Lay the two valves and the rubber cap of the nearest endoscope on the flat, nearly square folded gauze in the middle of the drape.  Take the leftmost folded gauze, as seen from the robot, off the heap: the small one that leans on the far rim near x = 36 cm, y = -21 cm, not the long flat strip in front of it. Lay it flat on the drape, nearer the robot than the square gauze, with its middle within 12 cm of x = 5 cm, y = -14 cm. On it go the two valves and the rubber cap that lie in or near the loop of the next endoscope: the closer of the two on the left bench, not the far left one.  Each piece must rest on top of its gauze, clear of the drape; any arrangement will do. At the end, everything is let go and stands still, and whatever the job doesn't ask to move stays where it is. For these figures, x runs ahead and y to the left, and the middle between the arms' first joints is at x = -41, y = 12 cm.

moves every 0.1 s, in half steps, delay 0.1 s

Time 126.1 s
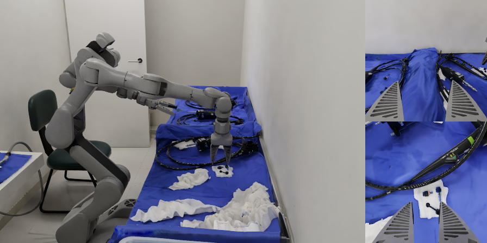C520 R546697638501599516600500492064e468579613 L488665750593535489489499401119e327611766

R500490478498512502500e504474518
R501488474498512502500e504476520
R505486473498514502500e504476524
R507484471498514500500e505478526
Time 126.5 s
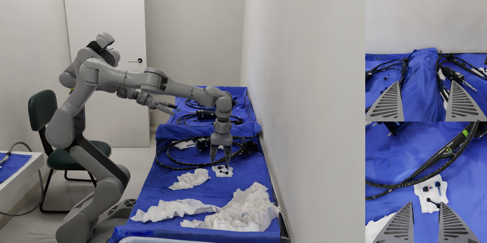C520 R546695634500599515599502485064e468575616 L488665750593535489489499401119e327611766

R509482473498516500500e503476526
R513478471498516498500e503480528
R515474470498516498500e503482530
R519470470498516496500e503484532
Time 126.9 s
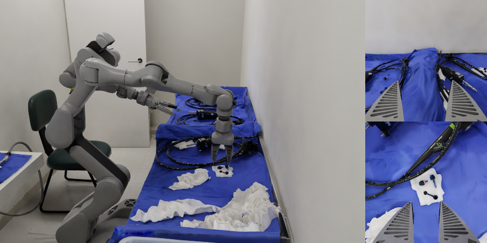C520 R548691629502599514597502475064e469571622 L488665750593535489489499401119e327611766

R523468470498516496500e503488532
R527466467497516494500e503492532
R527464471497516494500e501494532
R529460473497516492500e501494532
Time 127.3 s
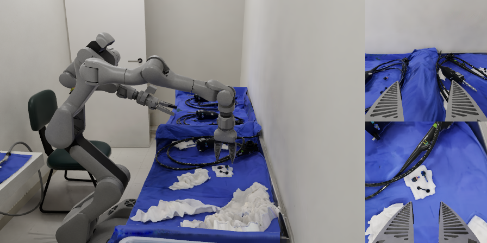C520 R552686623505599513594499465064e470569628 L488665750593535489489499401119e327611766

R534456477499516492500e501498532
R534454477499516492500e501502528
R534452480499514490500e501504528
R534452482499514490500e501506528
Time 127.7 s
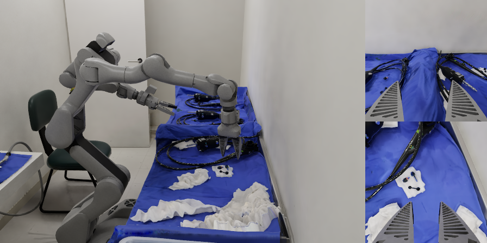C520 R558677619512599511589494455064e470569634 L488665750593535489489499401119e327611766

R535450484499512490500e500510522
R537450488499510490500e500514520
R535450492499510490500e502514518
R534452497501510490500e500516516
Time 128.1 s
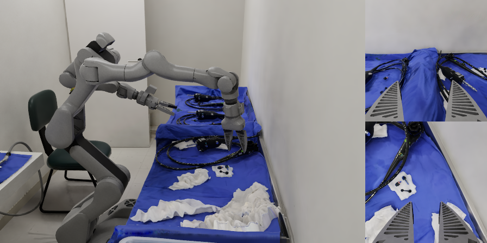C520 R565668616519598510585488448064e470571639 L488665750593535489489499401119e327611766

R532452499501508490500e501516512
R532452501499508490500e501516510
R530456501499506490500e501516506
R529458505501506492500e500518502
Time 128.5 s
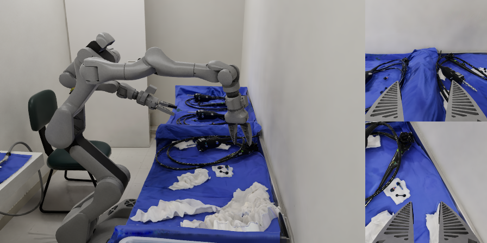C520 R571659616526596509581484444064e470574642 L488665750593535489489499401119e327611766

R527462507501504492500e502518498
R523466510501504494500e500518498
R519468508499504494500e500516498
R517472510499504494500e500518498
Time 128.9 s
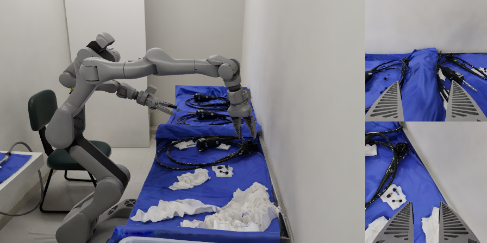C520 R576652618531595509579480442064e471577641 L488665750593535489489499401119e327611766

R513474509502504496500e500514496
R511478509e501512490
R511482507502502496500e501512490
R507486507e499516492
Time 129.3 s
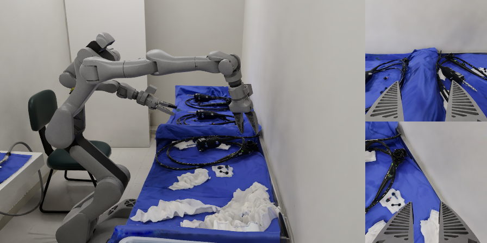C520 R578648620533594510577479440064e471580639 L488665750593535489489499401119e327611766

R509484505e499510492
R507488509500502498500e501506488
R505492506e501510488
R504492502500504498500e499506490
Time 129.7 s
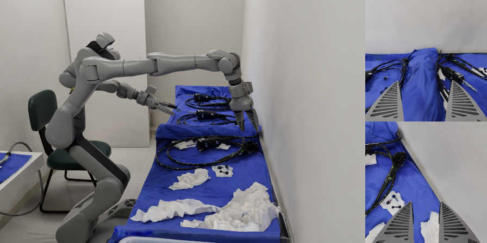C520 R579645622535593510576478439064e471582637 L488665750593535489489499401119e327611766

R502492504e501502488
R502494502502502500500e501500488
R502496502e501496488
R500498498e499500490
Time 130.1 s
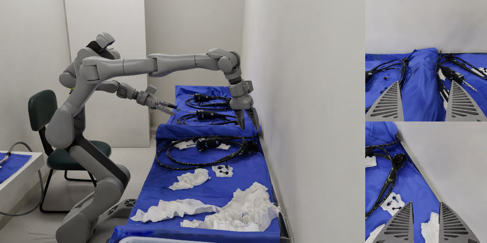C520 R579644623535593511576479438064e471583635 L488665750593535489489499401119e327611766

R500498498e499504494
Re500502496
Re500500496
Re500500498
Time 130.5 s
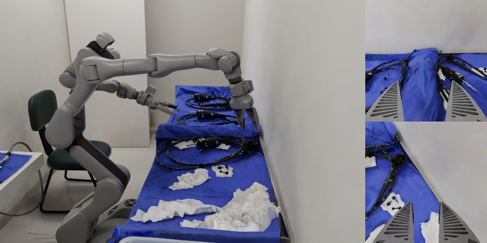C520 R579644622535593510575479438064e471584634 L488665750593535489489499401119e327611766

hold
hold
hold
hold
R502504496e499500494
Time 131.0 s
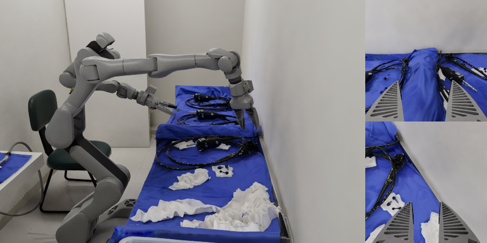C520 R579644623535593511575479438064e471584633 L488665750593535489489499401119e327611766

R508516483498502498500e500502482
R516532462496500496500e498508464
R520552444494498497500e497510446
R519570432493498495500e491516431
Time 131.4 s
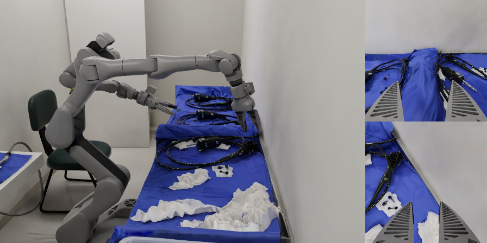C520 R582647619537592509575476439064e470585629 L488665750593535489489499401119e327611766

R516582420493498495500e486524421
R516586418493498491500e479522414
R509586425495496490500e471522410
R503582429497496488500e463524407
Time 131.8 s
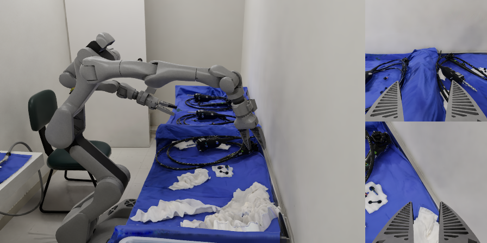C520 R585663604541591506575470441064e467588614 L488665750593535489489499401119e327611766

R492584439501498486500e452532398
R483580449500500484500e439538394
R472568461504500483500e425558389
R476554442504504476500e412566386
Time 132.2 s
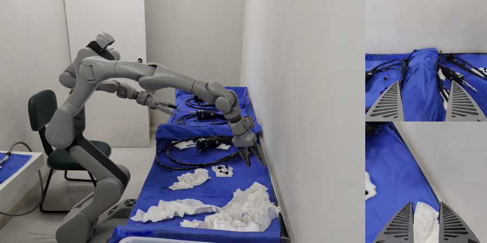C520 R583679597545589507575467442064e461588600 L488665750593535489489499401119e327611766

R474542424501506472500e404554385
R461536430502508480500e412536406
R454542458505508491500e436520442
R470528483503504494500e458510466
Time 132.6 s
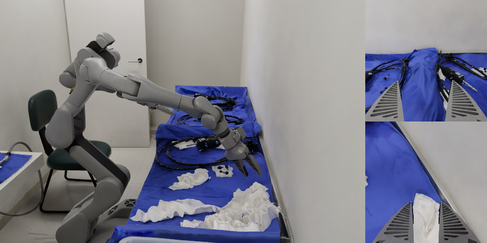C520 R579686588558581508568458439064e447596583 L488665750593535489489499401119e327611766

R483514492e474506479
R490510497e487504489
R494506499
hold
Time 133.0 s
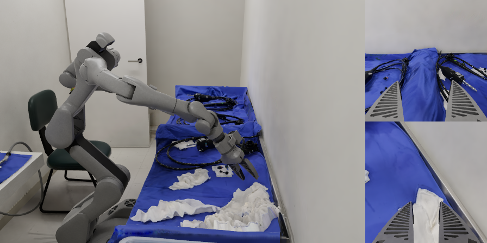C520 R576689587559580508566457438064e443597580 L488665750593535489489499401119e327611766

hold
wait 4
R512518499
R522536500500498500500
R527546505498496500500
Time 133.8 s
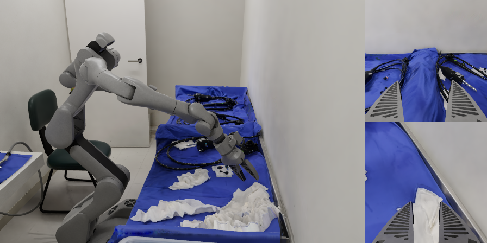C520 R577690586560580508565457438064e444599581 L488665750593535489489499401119e327611766

R527546509
R523540512
R519534510
R513524509
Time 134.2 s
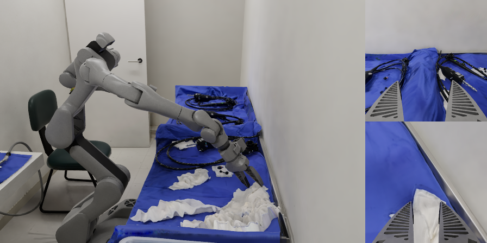C520 R582698586560580508566456439064e449605588 L488665750593535489489499401119e327611766

R509518507
R505510506
R500504504
R500500504500498500495
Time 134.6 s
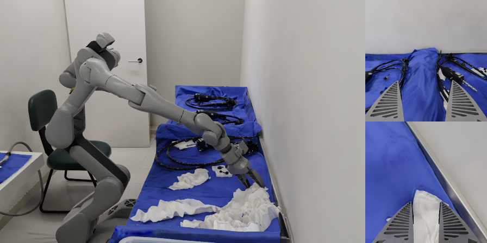C520 R584701587560580508566456439064e452608593 L488665750593535489489499401119e327611766

R500500504500498500495
R500500504500500500495
R502500502500500500495
R502500502500500500495
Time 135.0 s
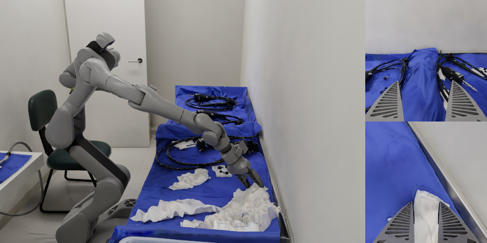C520 R583701587559580508567457440059e451608593 L488665750593535489489499401119e327611766

R502498500500500498495
R500494500500500498495e502502504
R500494496500500500495
R496502496500500500495e505502508
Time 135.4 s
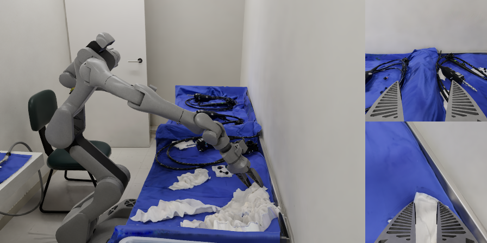C520 R584700588560579509567456440051e451608592 L488665750593535489489499401119e327611766

R496506498500500502495e507500509
R500500500500500500495e509500511
R500500500500500500495
R500500500500500500495e507498509
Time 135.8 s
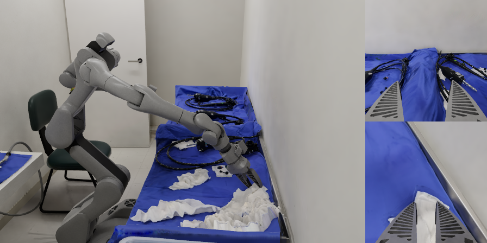C520 R583700588560580509567456440046e451608592 L488665750593535489489499401119e327611766

R498502498500500500495e507498509
R506490495500500500508e506490503
R511480491e511488507
R503468494
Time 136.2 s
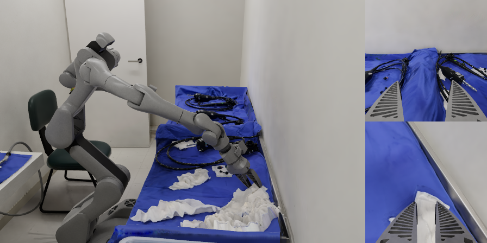C520 R583700587559580509567457440044e451607591 L488665750593535489489499401119e327611766

R490466501
R478456502
R476444498
R478438500
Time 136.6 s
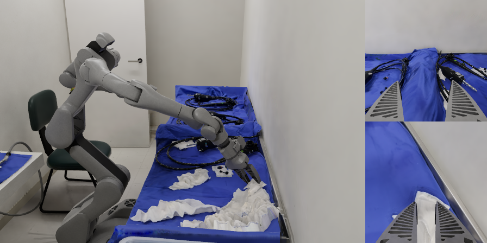C520 R581694588559580509568457440044e448602586 L488665750593535489489499401119e327611766

R480438500
R488460499
R498480496
R500496496
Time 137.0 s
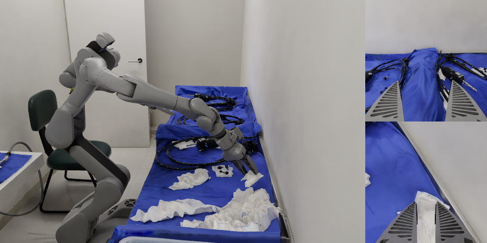C520 R578685589560580509567456440044e444595580 L488665750593535489489499401119e327611766

hold
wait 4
R479502510500500504500
R460504520501498506500
R450502523501496506500
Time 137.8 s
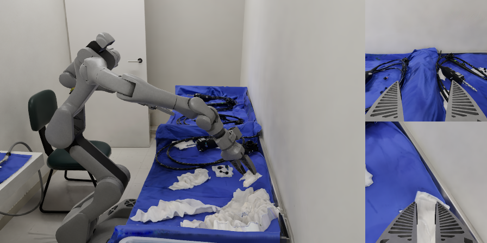C520 R575685590558581509568457440044e443594579 L488665750593535489489499401119e327611766

R448502521499496506500
R450502521499496508500
R450502523499496508500
R450502523501496508500
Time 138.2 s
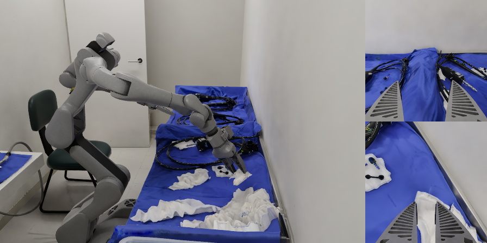C520 R564686595554584510572461442044e438592575 L488665750593535489489499401119e327611766

R448502523501494506500
R448502521499494506500
R448502521499496508500
R452500523499496508500
